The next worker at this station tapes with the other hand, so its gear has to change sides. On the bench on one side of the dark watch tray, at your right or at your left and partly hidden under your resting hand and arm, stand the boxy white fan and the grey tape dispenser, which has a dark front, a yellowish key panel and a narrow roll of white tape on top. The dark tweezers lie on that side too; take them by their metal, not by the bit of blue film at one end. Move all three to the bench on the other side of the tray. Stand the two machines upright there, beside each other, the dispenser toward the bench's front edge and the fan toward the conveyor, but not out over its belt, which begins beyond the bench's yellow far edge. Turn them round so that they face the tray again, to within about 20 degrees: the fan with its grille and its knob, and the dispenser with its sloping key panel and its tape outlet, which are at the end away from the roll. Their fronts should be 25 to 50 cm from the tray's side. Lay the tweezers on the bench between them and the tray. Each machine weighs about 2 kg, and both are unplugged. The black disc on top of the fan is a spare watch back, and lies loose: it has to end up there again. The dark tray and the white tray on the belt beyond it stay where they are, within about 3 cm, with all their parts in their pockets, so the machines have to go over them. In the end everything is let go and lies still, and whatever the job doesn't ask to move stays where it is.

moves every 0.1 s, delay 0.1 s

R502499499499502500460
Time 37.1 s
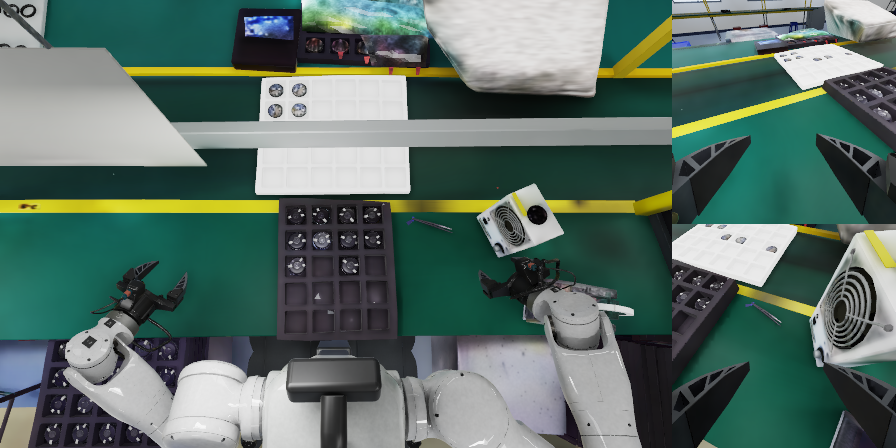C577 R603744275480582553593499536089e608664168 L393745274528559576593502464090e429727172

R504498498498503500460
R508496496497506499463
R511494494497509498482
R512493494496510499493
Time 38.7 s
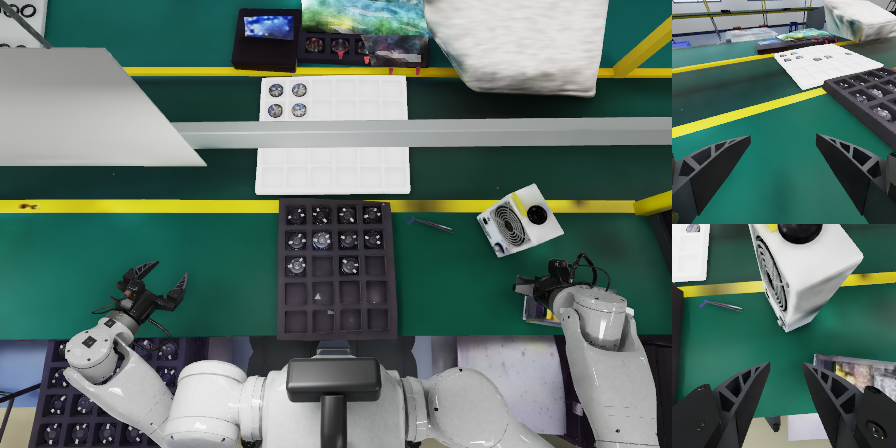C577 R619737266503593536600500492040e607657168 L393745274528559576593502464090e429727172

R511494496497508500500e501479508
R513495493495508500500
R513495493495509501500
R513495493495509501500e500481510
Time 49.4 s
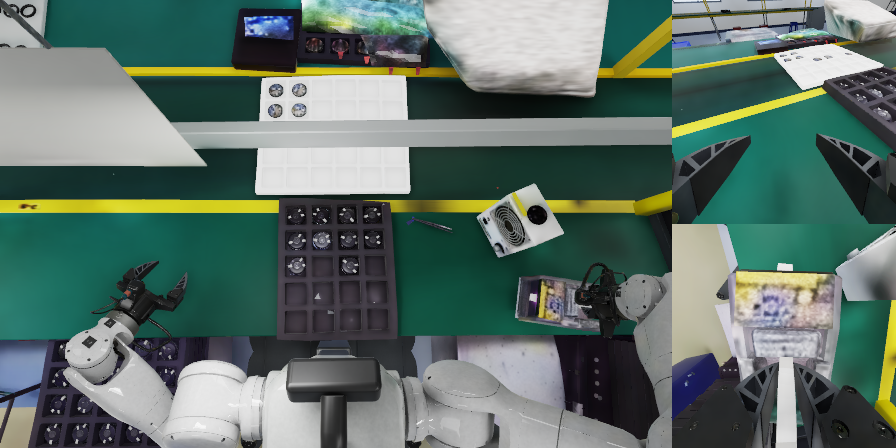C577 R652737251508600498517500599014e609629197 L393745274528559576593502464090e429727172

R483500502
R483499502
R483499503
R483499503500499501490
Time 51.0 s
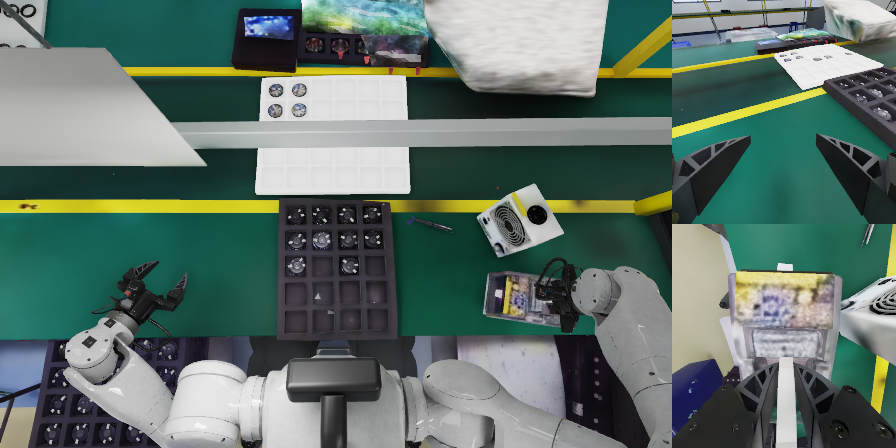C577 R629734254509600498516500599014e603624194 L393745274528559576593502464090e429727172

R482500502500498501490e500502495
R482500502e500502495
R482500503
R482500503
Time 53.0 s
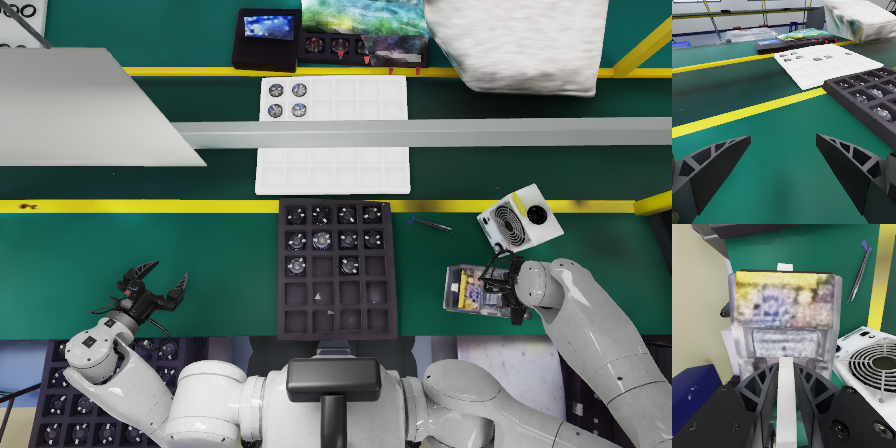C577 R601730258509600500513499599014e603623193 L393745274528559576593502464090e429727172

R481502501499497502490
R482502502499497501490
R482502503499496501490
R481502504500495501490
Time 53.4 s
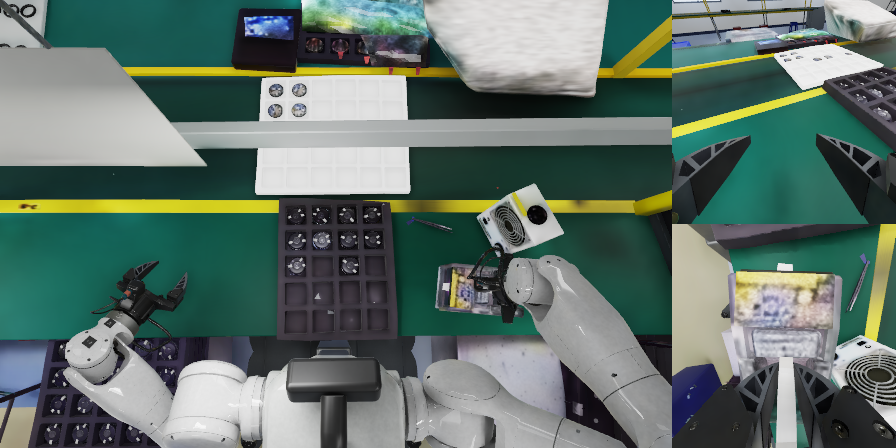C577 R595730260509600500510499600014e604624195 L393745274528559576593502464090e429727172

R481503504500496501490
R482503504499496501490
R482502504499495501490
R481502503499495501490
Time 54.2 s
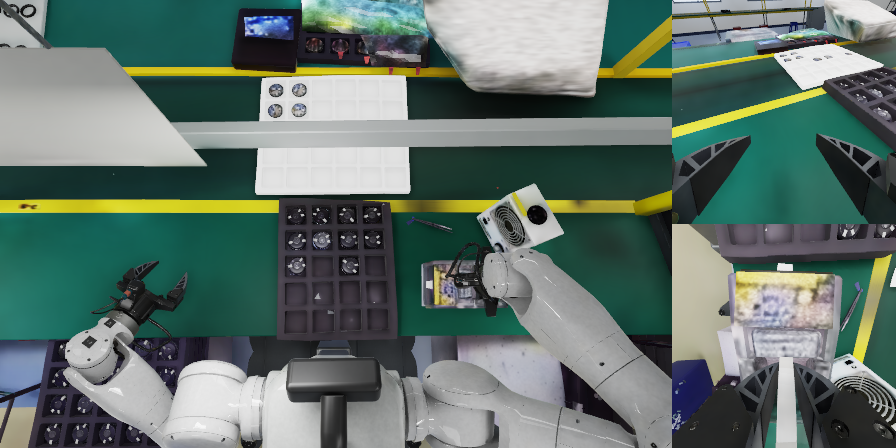C577 R585729264509600501499499600014e607627201 L393745274528559576593502464090e429727172

R483503507500493501490
R484502507500493501490
R484502506499493501490
R487503503499495501490
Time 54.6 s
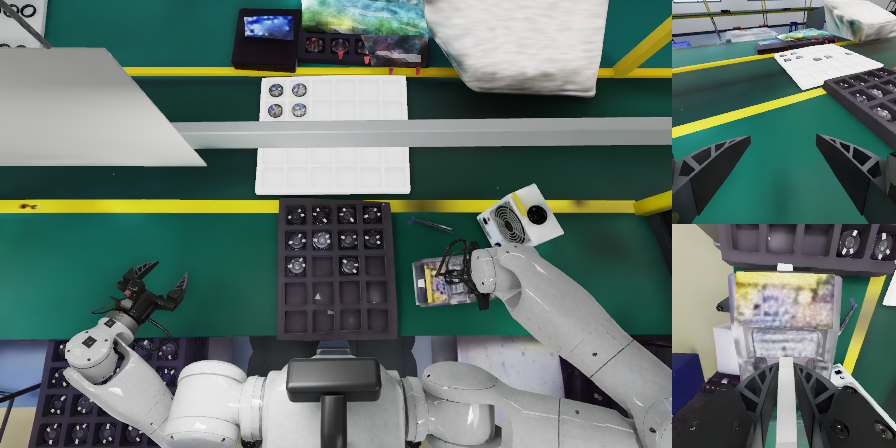C577 R579730267509600502489499599014e610630206 L393745274528559576593502464090e429727172

R488502505500495501490
R487502507500494501490
R485502508500492501490
R485502508500492501490
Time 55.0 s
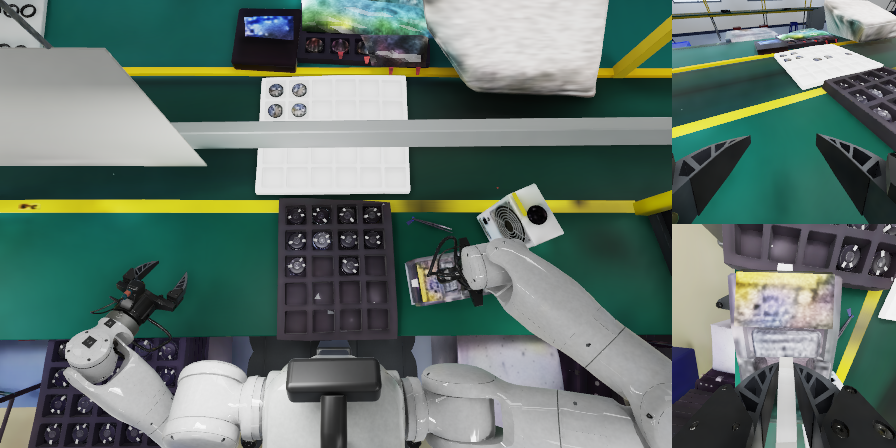C577 R575730269509600502482500598014e611631211 L393745274528559576593502464090e429727172

R484502507500493501490
R485502506500493501490
R486502506500493501490
R486501507499493501490
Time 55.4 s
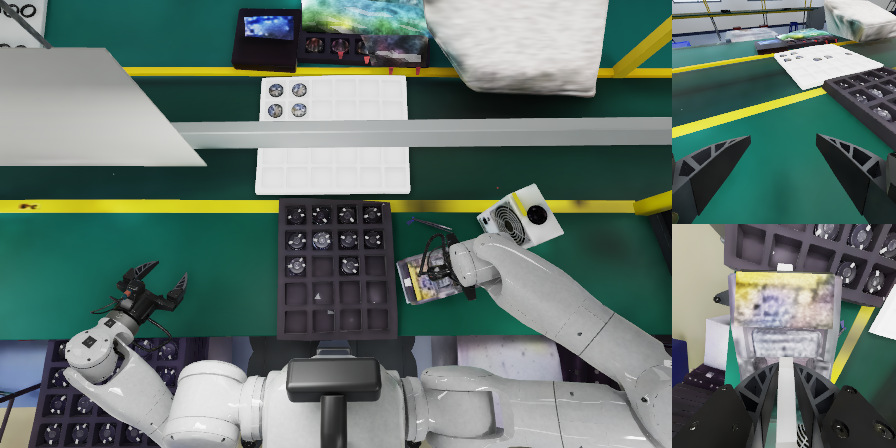C577 R570730272509600503472499596014e610632217 L393745274528559576593502464090e429727172

R485501508500493501490
R485501508500493501490
R486501507500493501490
R487501506500493501490
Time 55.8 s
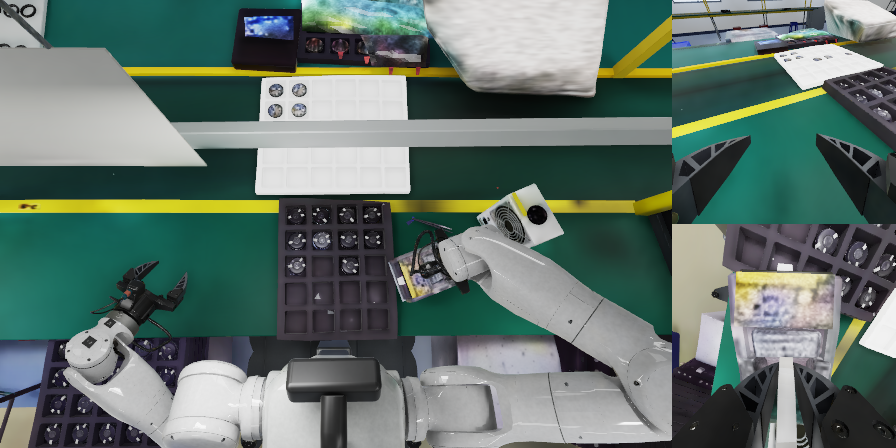C577 R565730276508600504463499593014e608630223 L393745274528559576593502464090e429727172

R487502506500494501490
R486502506499494501490
R485501506499493501490
R485501507500493500490
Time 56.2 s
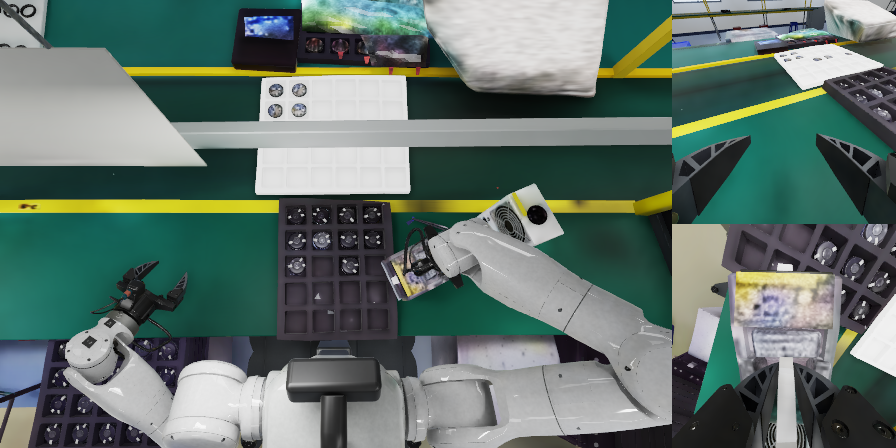C577 R560730279508600504455500589014e606629229 L393745274528559576593502464090e429727172

R485501507500494500490
R485501506500494501490
R490501503500495501490
R490501503500496501490
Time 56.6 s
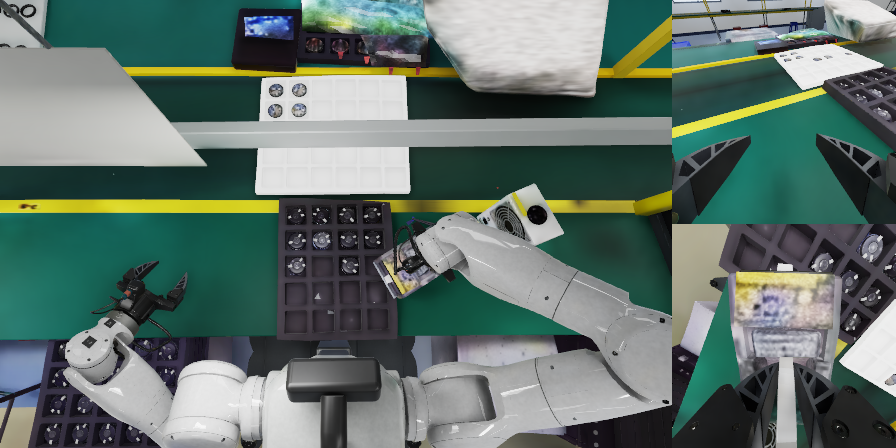C577 R555730281507600505447499585014e602627234 L393745274528559576593502464090e429727172

R488501503500495501490
R484501504500494501490
R485501504500495501490e489494512
R485501504500495501490
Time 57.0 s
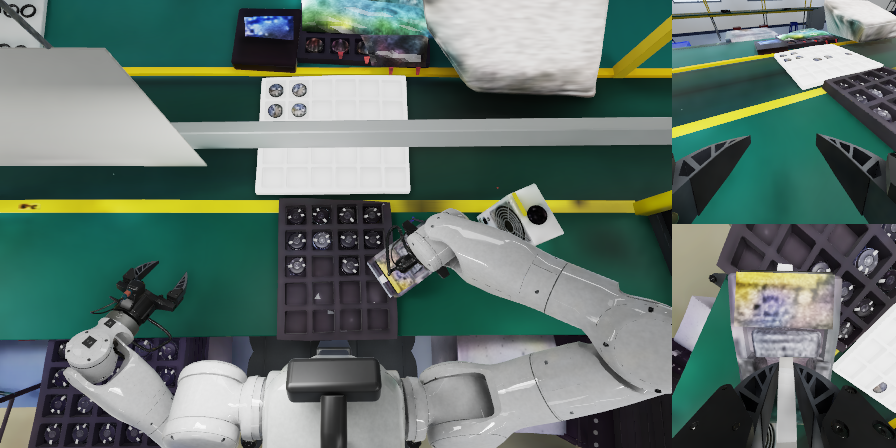C577 R550730283507600506441499581014e599625238 L393745274528559576593502464090e429727172

R486500504500494500490
R485501504500494500490
R490501502500497501490
R490501501499497501490
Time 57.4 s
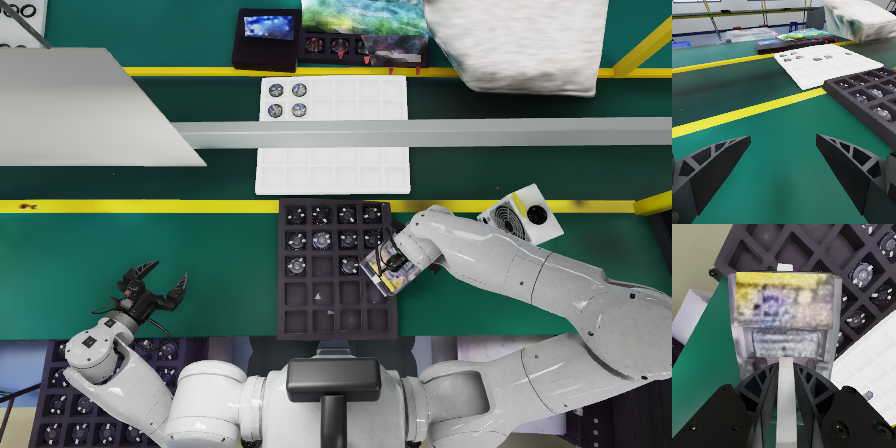C577 R544730285507600507434499575014e593623242 L393745274528559576593502464090e429727172

R488500501499496501490
R485500502500495501490
R485500503500496501490
R485501502500496501490
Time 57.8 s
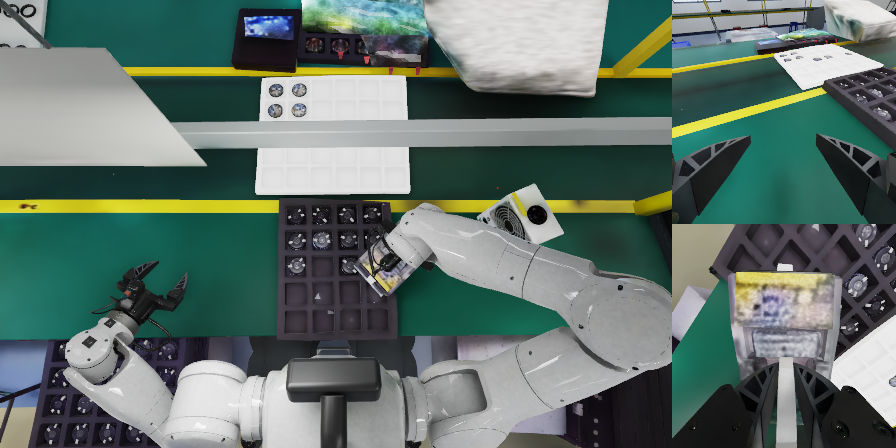C577 R540730286506600507430500572014e591622245 L393745274528559576593502464090e429727172

R485501502500495501490
R485501502500495501490
R485500502500496501490
R485500502500496501490
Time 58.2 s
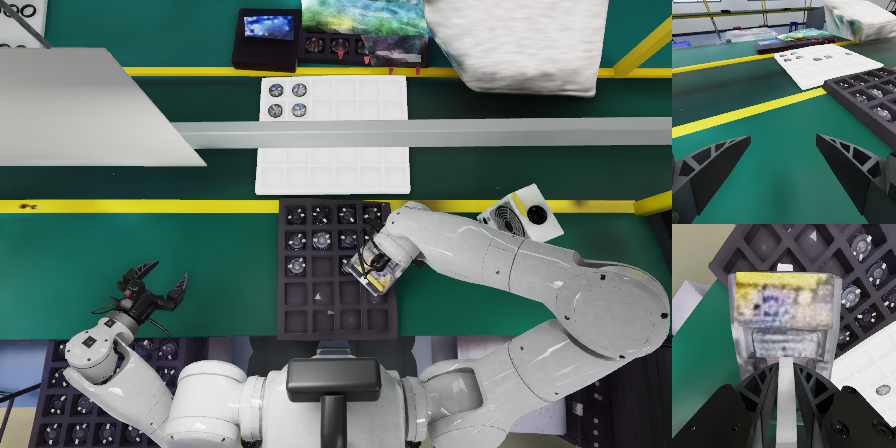C577 R534730287506600507425500567014e586622249 L393745274528559576593502464090e429727172

R485500501500496501490
R485500501500497501490e487496506
R485500501500497501490e487496506
R486500501500496500490
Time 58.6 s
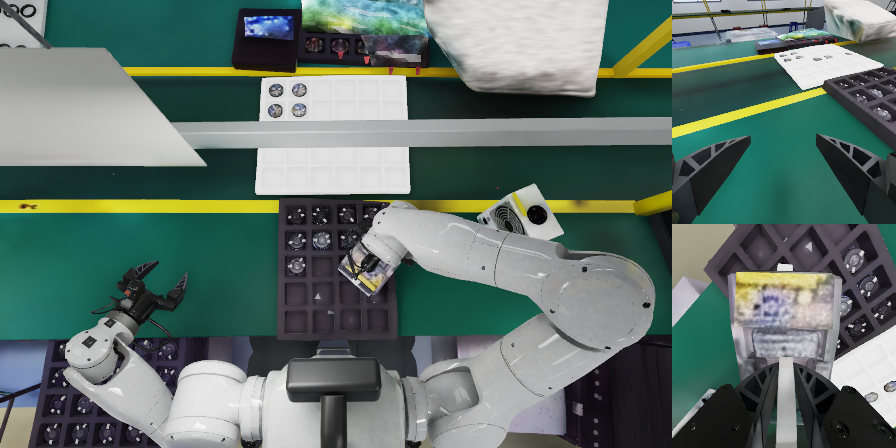C577 R528730287505600507422499562014e581621252 L393745274528559576593502464090e429727172

R486500502500496501490
R485500501500496501490
R486500501500497501490
R486500500500497501490
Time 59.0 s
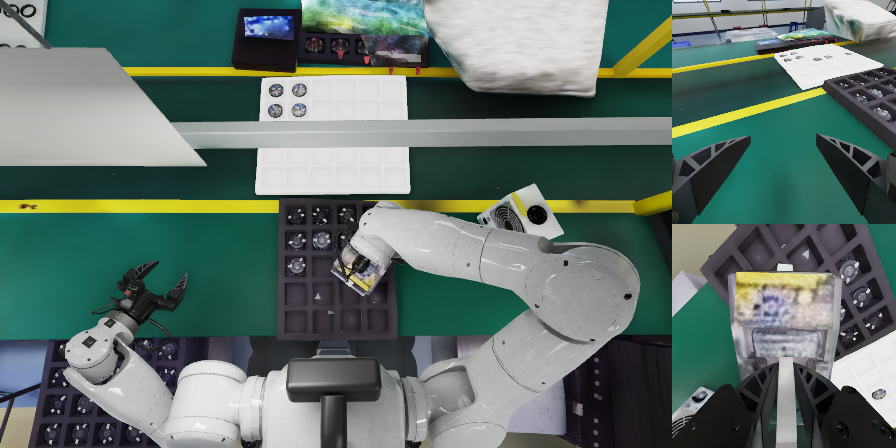C577 R522730287505600508418500557014e576620254 L393745274528559576593502464090e429727172

R486500500500497501490
R485500500500497501490
R485499500500497501490
R485499500500497501490
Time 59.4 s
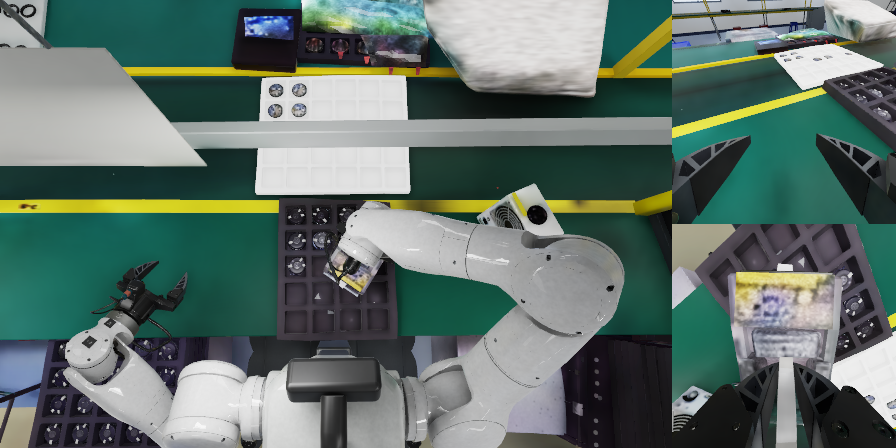C577 R516730287504600508415499553014e572620256 L393745274528559576593502464090e429727172

R485500500500497501490
R485500500499497501490
R486499500499498501490e488497502
R487499500500498501490e488497501
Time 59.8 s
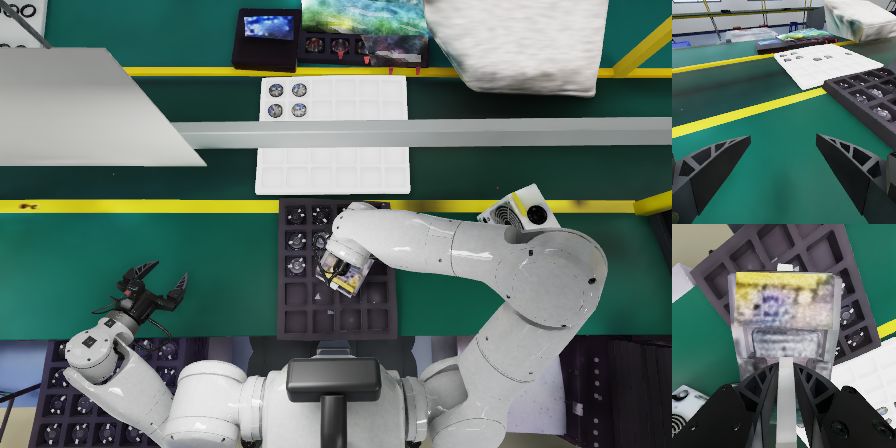C577 R510730287504600508412500548014e567620258 L393745274528559576593502464090e429727172

R487499501501497500490
R487498502501497501490
R485499501500498501490
R486499500500498501490
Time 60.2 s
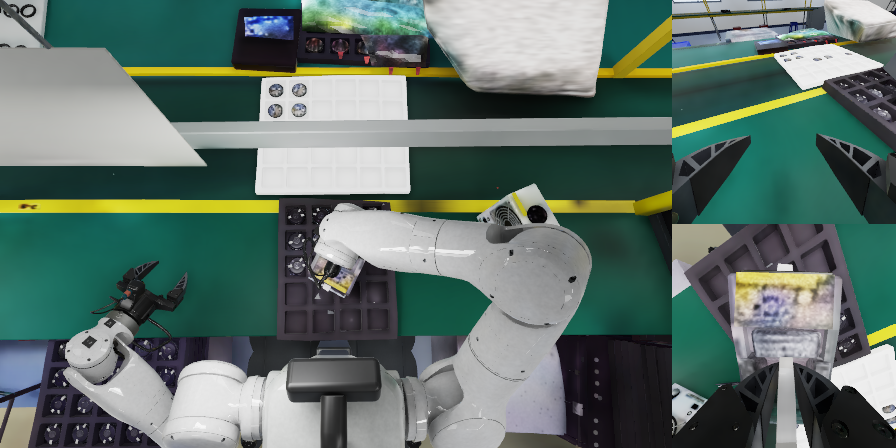C577 R504730286504600508410499544014e562619259 L393745274528559576593502464090e429727172

R486499500500497501490
R486499500
R486499500500498501490
R487499501500498501490
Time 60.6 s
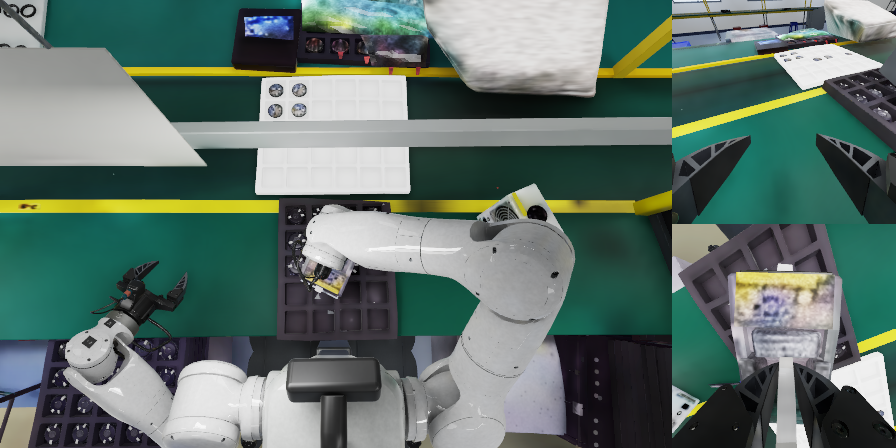C577 R498730286503600509408499540014e557620261 L393745274528559576593502464090e429727172

R487499501500497501490
R486499501500497501490
R486499501500497501490e487499500
R486499501500498501490e487499500
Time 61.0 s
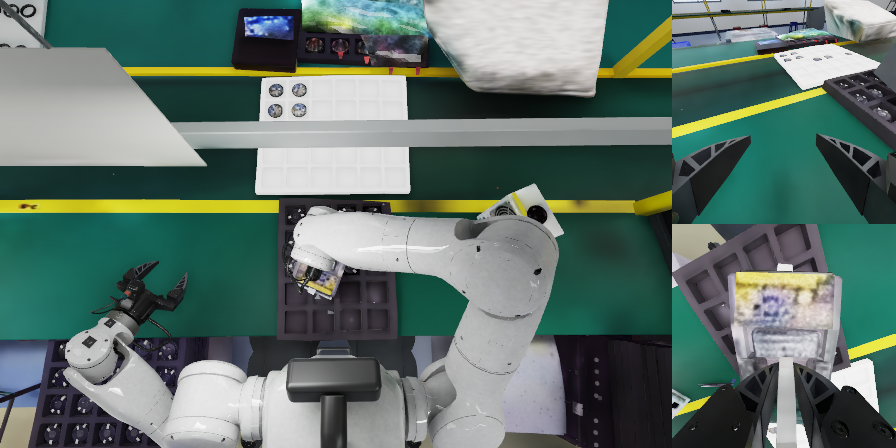C577 R493730285502600508406499535014e553620262 L393745274528559576593502464090e429727172

R487498502500498500490
R486497503500498500490
R486498501500498501490
R486499500500498501490
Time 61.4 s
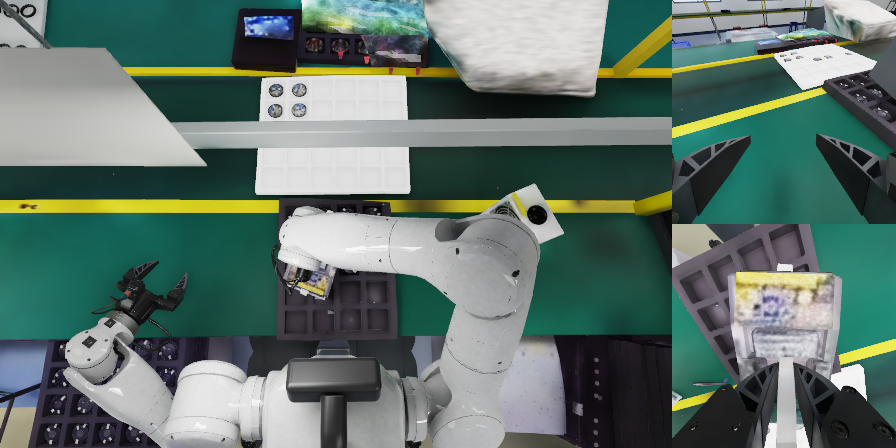C577 R487730285502600509405500531014e547620262 L393745274528559576593502464090e429727172

R487499501500498501490
R486498502500497501490
R486498502
R486498502500498501490
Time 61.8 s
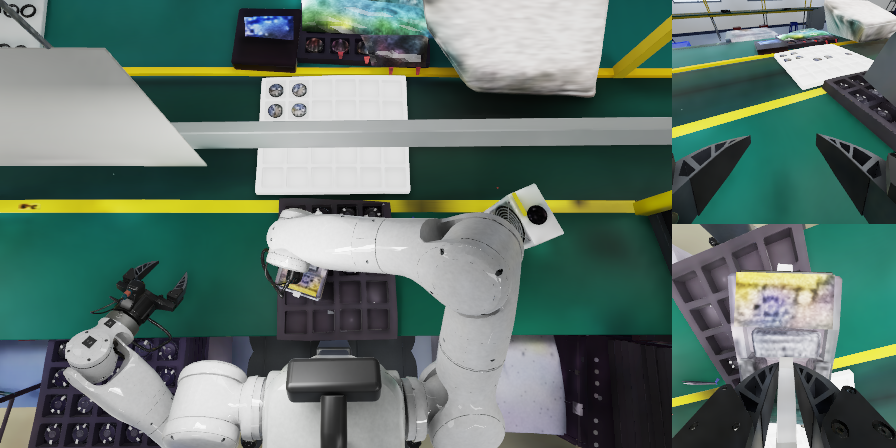C577 R481730284502600509404500527014e542621263 L393745274528559576593502464090e429727172

R486498501500497501490
R486498502
R487499502500498501490
R487498502500498501490
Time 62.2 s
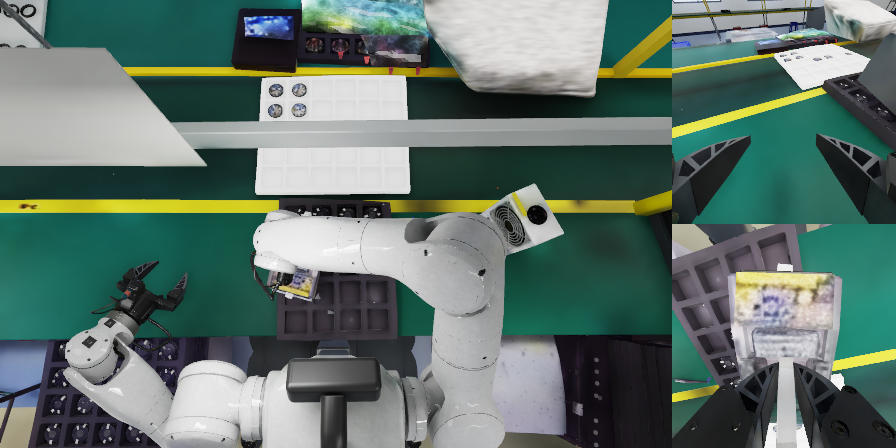C577 R475730284502600509402500522014e538623263 L393745274528559576593502464090e429727172

R487498502500498501490e490500498
R486498503500498501490e490500498
R486497504501498501490
R487497505501498501490
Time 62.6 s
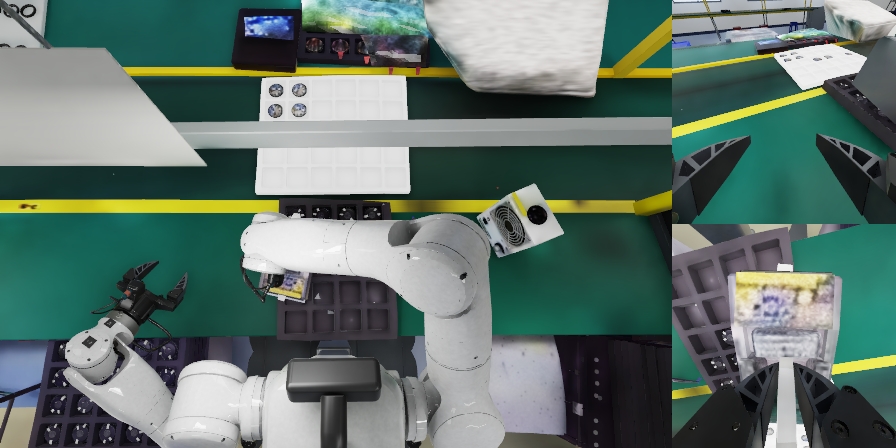C577 R469731283501600508402500518014e533623262 L393745274528559576593502464090e429727172

R486498503500497501490
R486498502500498501490
R487497503500498501490
R486497503500498501490
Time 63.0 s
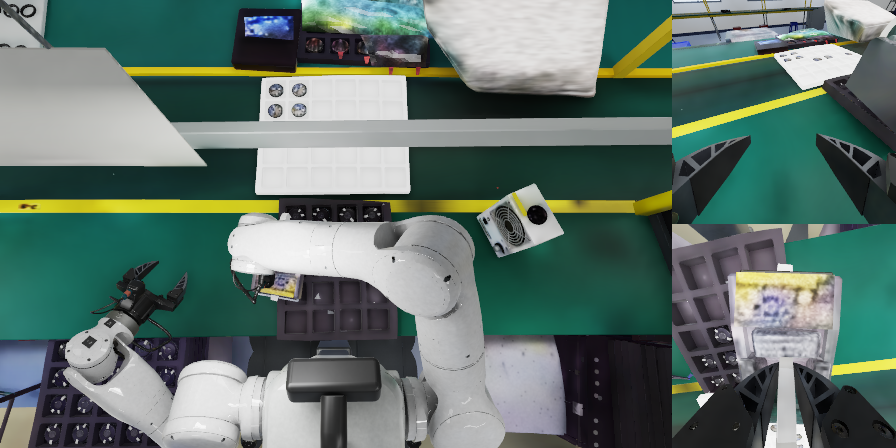C577 R463731282501600509401499513014e528625262 L393745274528559576593502464090e429727172

R487498503500498501490
R486498503500498501490e497510507
R486497504500498501490e498511508
R485497503500498502490
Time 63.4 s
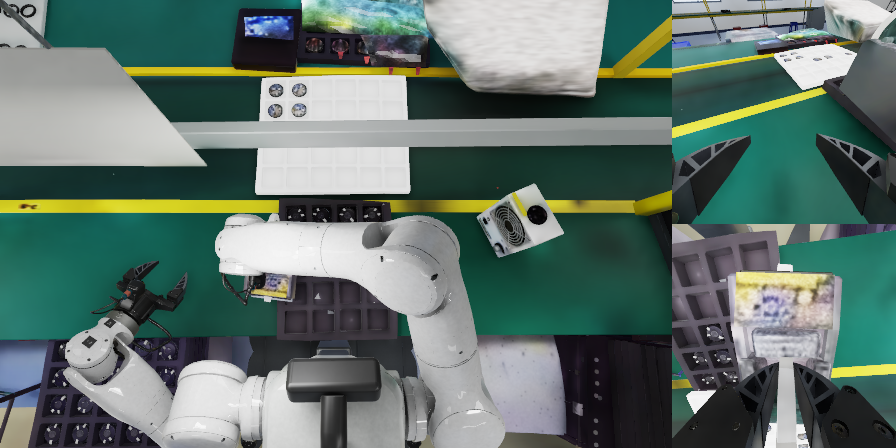C577 R457731282501600509400500508014e524628263 L393745274528559576593502464090e429727172

R485497503500498502490
R486498503500498501490
R487498504500498501490
R487498504500498501490e497512506
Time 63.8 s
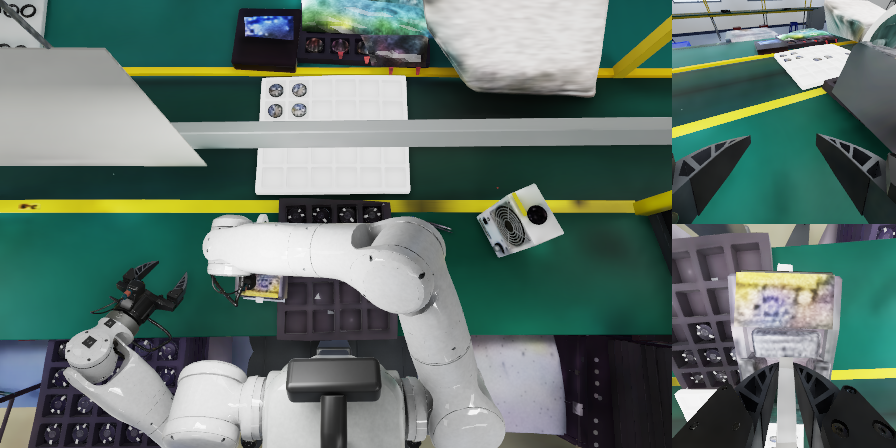C577 R451731281499600509400499503014e521631263 L393745274528559576593502464090e429727172

R487499504500498501490e497514508
R486500503500499501490
R486500503500498501490
R492499504
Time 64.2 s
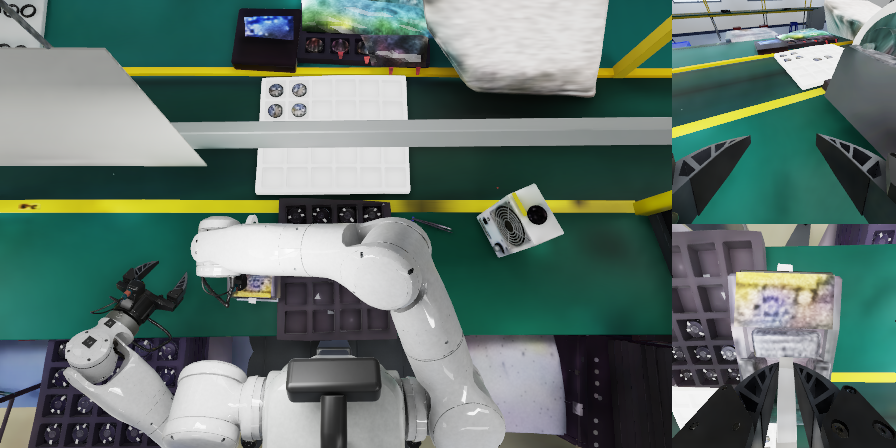C577 R445732281499600509400499499014e518635264 L393745274528559576593502464090e429727172

R493502505500500501490e500512507
R492504505500499501490e499516508
R489506503
R491508502499499501490
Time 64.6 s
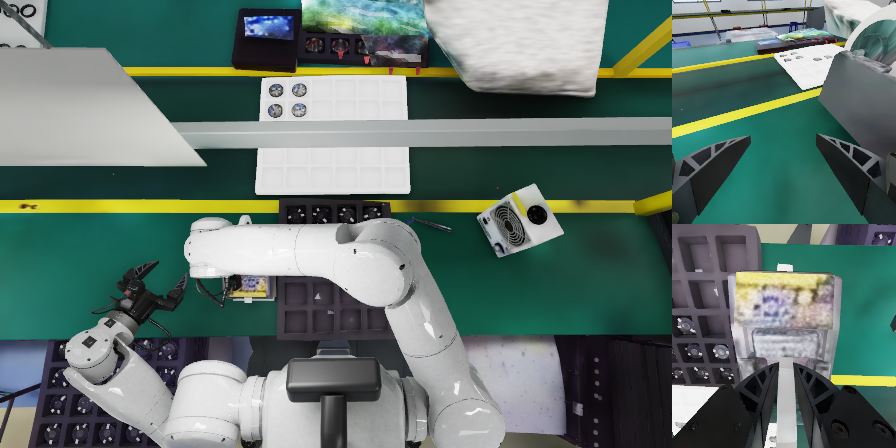C577 R441733281499600509400499496014e515640265 L393745274528559576593502464090e429727172

R495510504
R498511506
R499506506e503511506
R501506506e504511507
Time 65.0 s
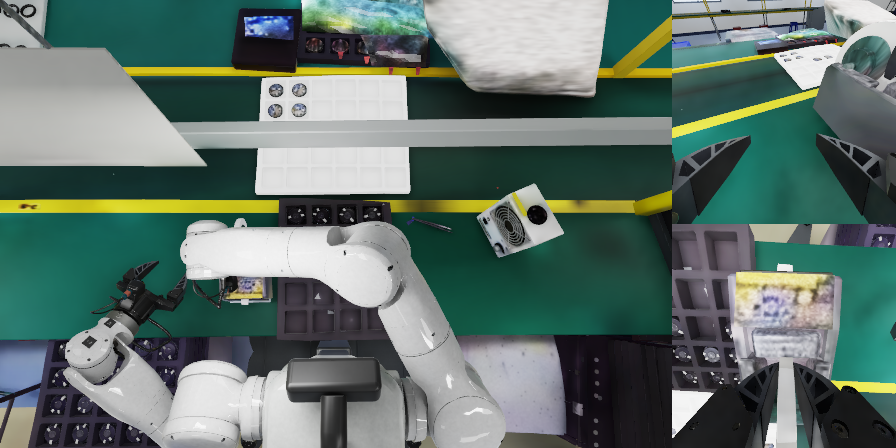C577 R438738280499600509400499494014e512643265 L393745274528559576593502464090e429727172

R502507505
R502508505
R503508506
R503508506
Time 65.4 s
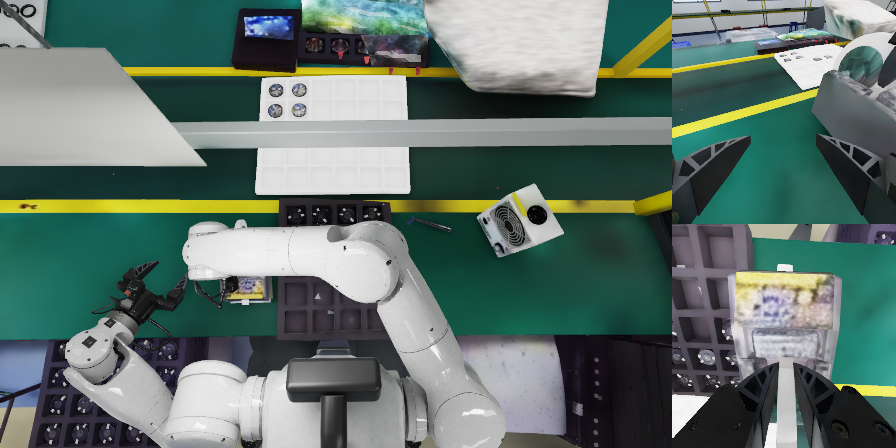C577 R438741280498600508400499494014e512647266 L393745274528559576593502464090e429727172

R502507506
R502506506
R502505506
R503505505
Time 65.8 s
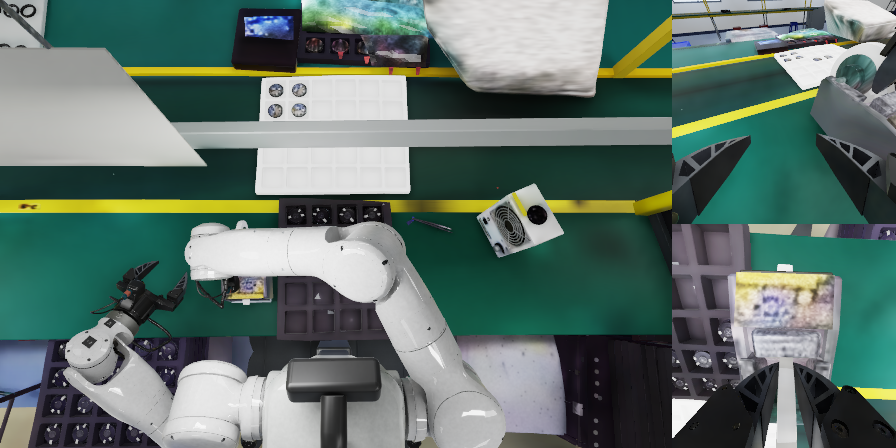C577 R438744280498600508400499494014e511648266 L393745274528559576593502464090e429727172

R503504505501501500490
R503504505
R503504505e505506505
R503503505e506506505
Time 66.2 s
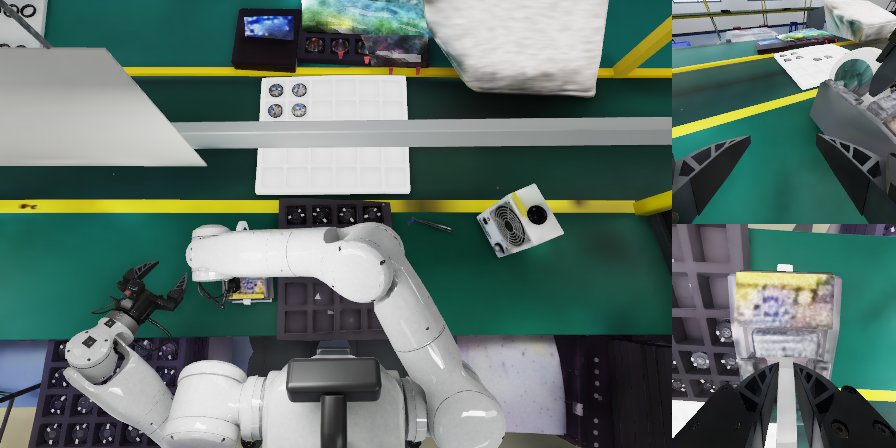C577 R438746280499600509400499493014e511650266 L393745274528559576593502464090e429727172

R503502505
R502501505
R502502506
R503502506
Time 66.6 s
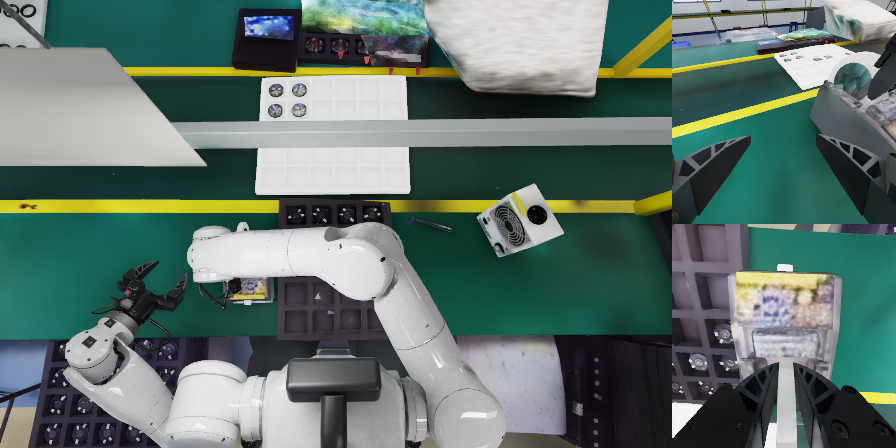C577 R438747280498600509400499493014e511651267 L393745274528559576593502464090e429727172

R503502506
R503503505
R502503505
R503503505
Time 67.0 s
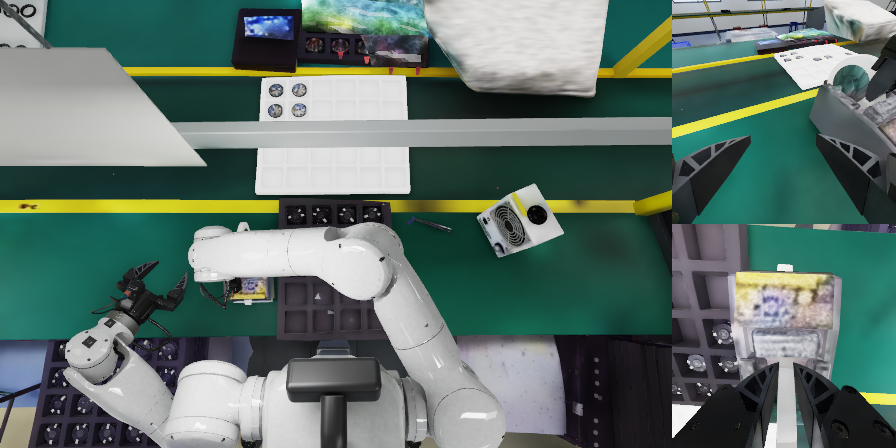C577 R438749280498600509400499493014e511652267 L393745274528559576593502464090e429727172

R503502505
R503502505
R503502505
R503501505
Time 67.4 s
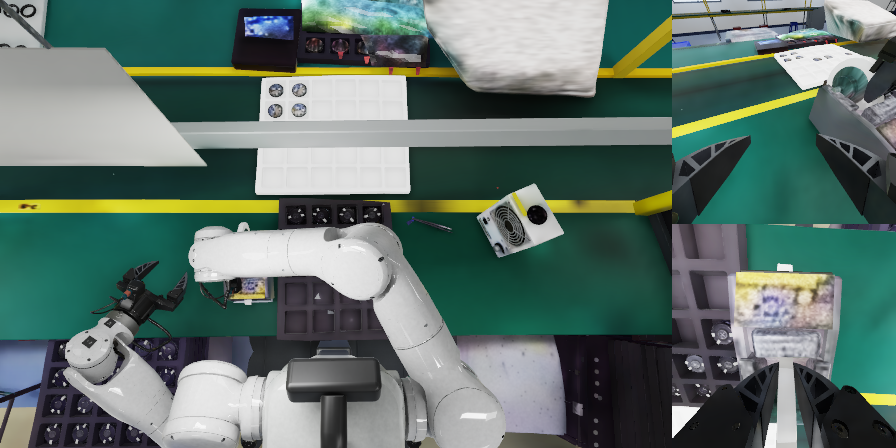C577 R438749280498600509400499493014e511652267 L393745274528559576593502464090e429727172

R503501505
R503501505
R503501504
R503501504
R502500503
R502500502
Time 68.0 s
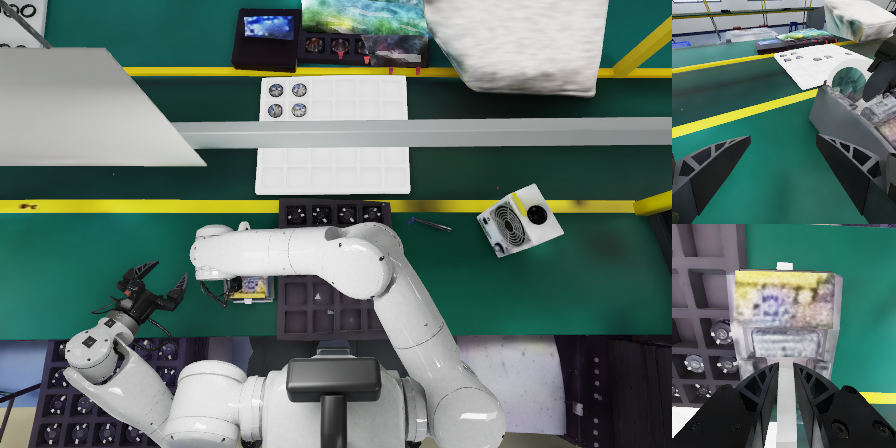C577 R438749281498600509400498494014e511652267 L393745274528559576593502464090e429727172

hold
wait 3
R501500500500500500526
R500500500500500500526
R501501499499500500520
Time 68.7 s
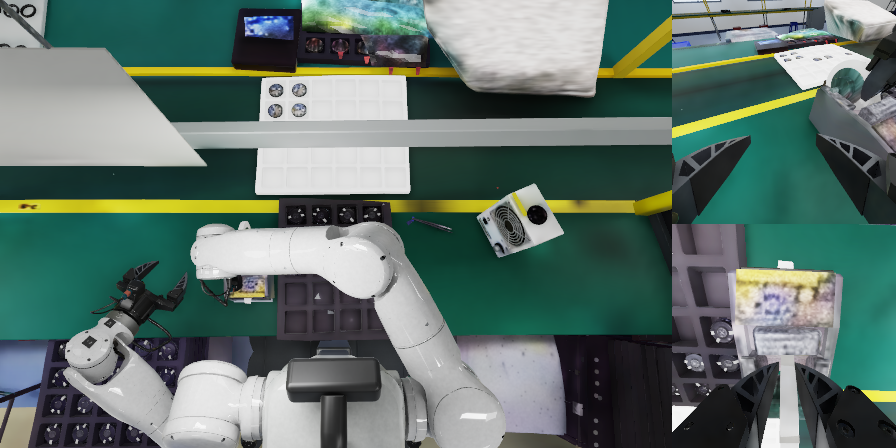C577 R438749282498600509400498495027e511652268 L393745274528559576593502464090e429727172

R500502497
R500502497
R500502497
R500501498
R500495498
R500489499
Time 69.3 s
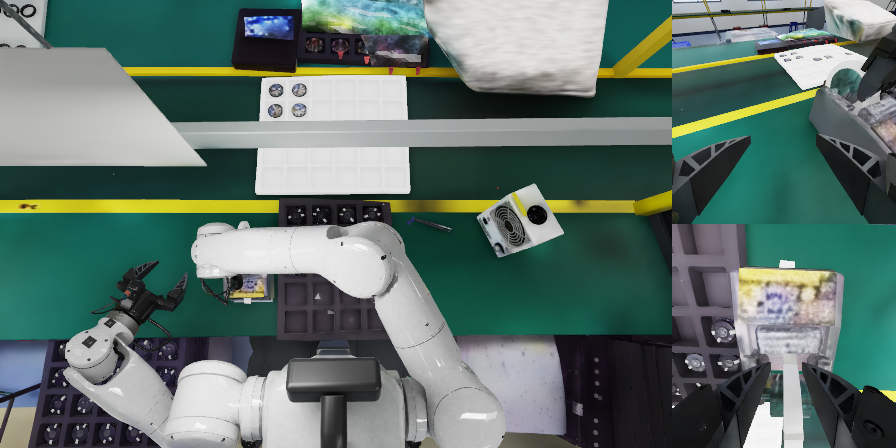C577 R438749282498600509400498495038e512652268 L393745274528559576593502464090e429727172

R500489501 Le492490488
R500489501 Le489486484
R500487500 L501503497
R500484501
